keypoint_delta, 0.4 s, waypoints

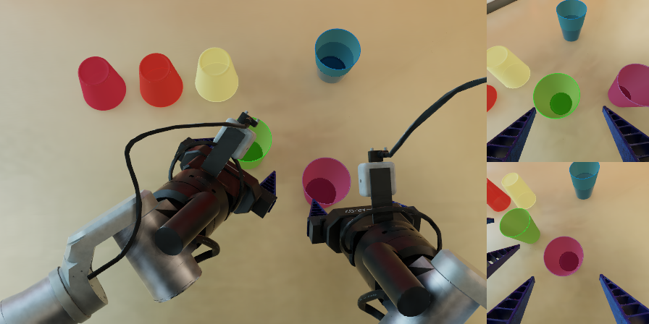R 149 904 213, -20 74 64, 98 15 13, 90. L 5 928 285, 42 67 61, 82 1 -58, 93. Camera 1032, 0 96 29, 100 0 0

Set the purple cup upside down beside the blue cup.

R571480478468457507455531473 L567498458517501447548501494
